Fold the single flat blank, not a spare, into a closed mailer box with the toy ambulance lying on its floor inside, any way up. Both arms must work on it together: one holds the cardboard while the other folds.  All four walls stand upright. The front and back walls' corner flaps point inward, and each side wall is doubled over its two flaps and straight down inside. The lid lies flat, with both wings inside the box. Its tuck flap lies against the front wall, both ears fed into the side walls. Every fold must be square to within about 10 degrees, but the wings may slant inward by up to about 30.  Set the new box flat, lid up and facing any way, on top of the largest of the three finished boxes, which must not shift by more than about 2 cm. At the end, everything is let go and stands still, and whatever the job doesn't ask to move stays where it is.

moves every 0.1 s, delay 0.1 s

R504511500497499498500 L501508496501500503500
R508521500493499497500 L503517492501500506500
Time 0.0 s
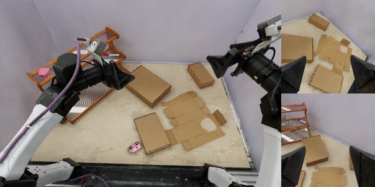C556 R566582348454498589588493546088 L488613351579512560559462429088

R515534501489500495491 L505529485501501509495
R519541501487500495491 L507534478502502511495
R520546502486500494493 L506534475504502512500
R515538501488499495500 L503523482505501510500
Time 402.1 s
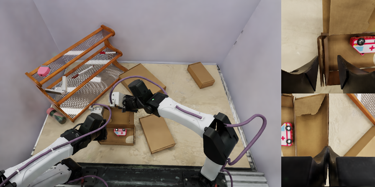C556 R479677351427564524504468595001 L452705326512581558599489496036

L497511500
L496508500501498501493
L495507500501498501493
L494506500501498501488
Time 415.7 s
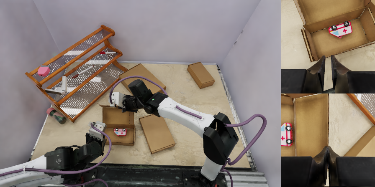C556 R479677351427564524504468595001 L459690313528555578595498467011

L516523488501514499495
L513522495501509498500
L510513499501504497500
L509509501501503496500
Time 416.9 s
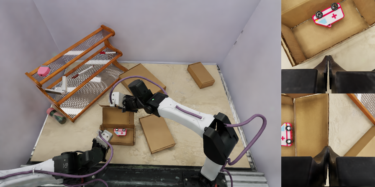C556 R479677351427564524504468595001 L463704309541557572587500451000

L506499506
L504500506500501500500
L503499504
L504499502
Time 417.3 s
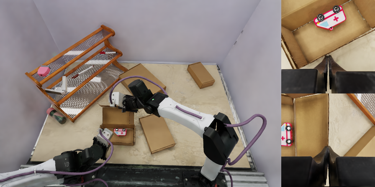C556 R479677351427564524504468595001 L463705311540557571587500451000

L504498501
L504497501
L503498501
L503498501
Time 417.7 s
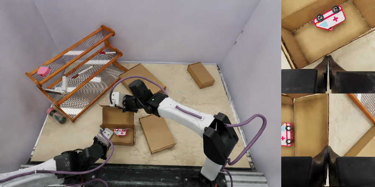C556 R479677351427564524504468595001 L463705311541557571587500450000

L502498501
L502499501
L501499500
hold
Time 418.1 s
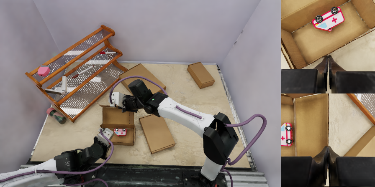C556 R479677351427564524504468595001 L464705311542557571586500450000

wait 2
R501499497498500499499
R502498495496500499499
R502494491493500499499
R503490487490500499499
R502485483487500499499
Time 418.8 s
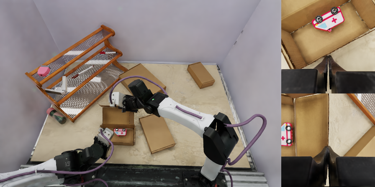C556 R479676351427564524504469595001 L464705311542557571586500450000

R501483480485500499499
R501483479484500500499
R501484478484501500499
R501488478484501500499
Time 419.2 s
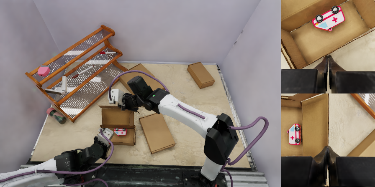C556 R480672348427566519504476597001 L464704311542557571586500450000

R500490478485500500499
R500491480487500500499
R500493484489500500499
R500494484490500500499
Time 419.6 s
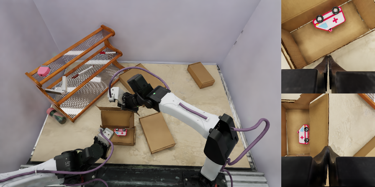C556 R480670344427567512505487599001 L464704311542557571586499450000

R499493483490500500499
R498493482490499500499
R498492483491499500499
R497493485492499500499
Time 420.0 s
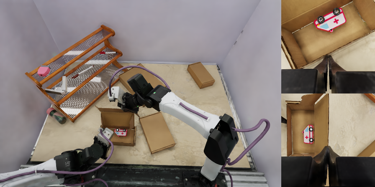C556 R480670342427568509506493600001 L464704311542556571586500450000

R497493487494499500499
R497494489494499500499
R497495490495499501499
R497495491496499501499
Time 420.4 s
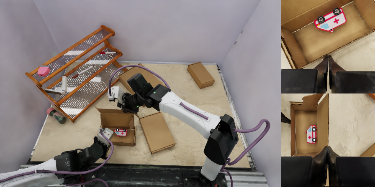C556 R480669341427568508506495600001 L464704311541556571587500450000

R497496491496499501499
R497496492497499500499
R498496494
R498497497
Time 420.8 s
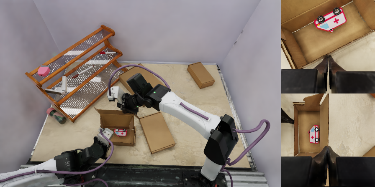C556 R480669340427568506506497600001 L464705311541557571587500450000

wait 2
R500502502
R500502502
R500502502
R500501502
R500501502
R500501502
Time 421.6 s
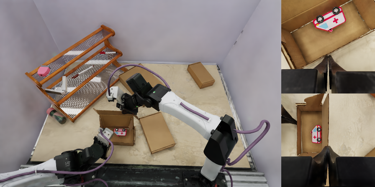C556 R479668339427568504505499600001 L464705311541557571587500450000

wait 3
R500500499
R500500497500500501499
R500500491499501501499
R500501487
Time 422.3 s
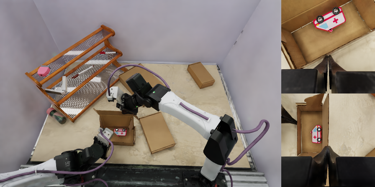C556 R479668339427568504505499600001 L464705311541557571587500450000

R500501486
R501501484499500501499
R503501484
R504502484
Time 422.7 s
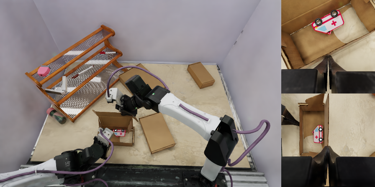C556 R478668337426567504505500600001 L464705311541557571587500450000

R504503484498500499499
R504504484
R504505485
R505505486
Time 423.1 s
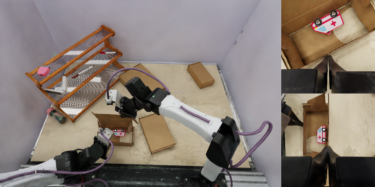C556 R478668334426567502505501600001 L464705311541557571587500450000

R505505488
R505505492
R506505494
R506504495
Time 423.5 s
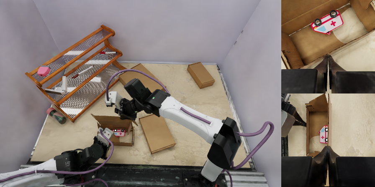C556 R478669332426567502504502600001 L464705311541557571587500450000

R506504495
R506504495
R505504498
R505503500
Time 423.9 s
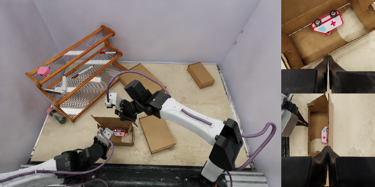C556 R478669330425566501504502600001 L464705311541557571587500450000

R505503502
R504503501
R504503501
R504503501
R504503501
R503502501
R503502500
R502502500
R502502500
R502502500
R502502500
R502502500
R501502499
R501502499
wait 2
L496501498500498501500
L492502495499497502500
L485500489498496503500
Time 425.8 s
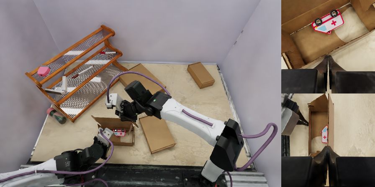C556 R478669330426567502504502600001 L464704311541557571587500450000

L478499485496494505500
L470492484493491507500
L463488486489488509500
L459487490486486509500
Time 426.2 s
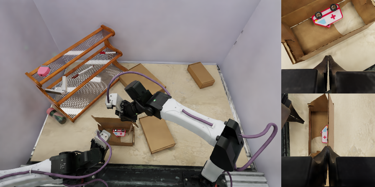C556 R478669330426567502504502600001 L461702307540559570588498452000

L458488491485487508500
L458492496483487505500
L461495499481490503500
R500501501 L462497503480490501500
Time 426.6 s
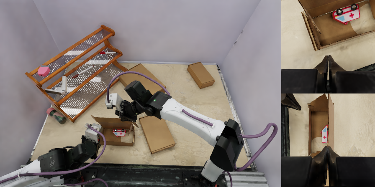C556 R478669330426567502504502600001 L450695309526567570595495470000

R499500502 L466496503481494499500
R499500501505501500499 L473496504481498497500
R498501499509501500499 L477496507480501496500
R499502494514502500499 L482498513479506495500
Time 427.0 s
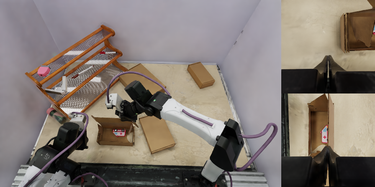C556 R478669330426567502504502600001 L436693314510576565600492494000

R499504489518502501499 L485499518479509494500
R499505488521503501499 L491500518483511494500
R498504491523503502499 L495499516488510494500
R494499495524503505499 L501497510495509495500
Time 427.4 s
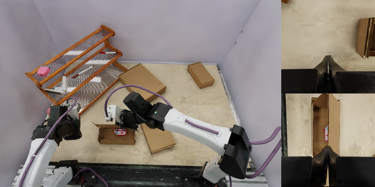C556 R480673322430570510502488599001 L427694320508590542599490502000

R488490497526503509499 L504494506500506496500
R483482497526502512499 L505495502501505497500
R480478496527501514499 L506497500501504497500
R478477497526501516499 L505497500501504497500
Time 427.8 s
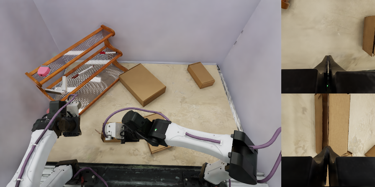C556 R483681316436573523499470595001 L426694322510592539599489500000

R478477496526501516499 L505497500501504497500
R477477496525501517499 L505497500500503497500
R477476496525501518499 L503497500
R477477495522500518499 L502498499
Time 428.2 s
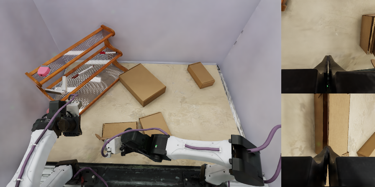C556 R483685312437568537496449586001 L427693323513591540599487497000

R477475495519499518499 L501501497
R477473496515499518499 L500503496
R477473497511499517499 L500503496
R477475496508498517499 L500502497
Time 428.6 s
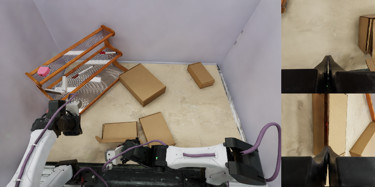C556 R484687310436561547494435576001 L427692323514591540599486496000

R477477495505498516499 L500502497
R477480494504497515499 L500502498
R478482492503497514499
R478483493502497514499
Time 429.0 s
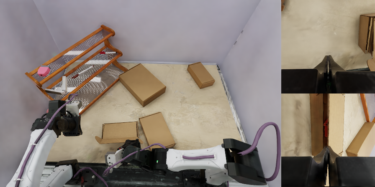C556 R484687309436558550494431572001 L428692322514591539599486496000

R478483493501497514499
R478483494500497514499
R478482495499497514499
R478482495499497514499
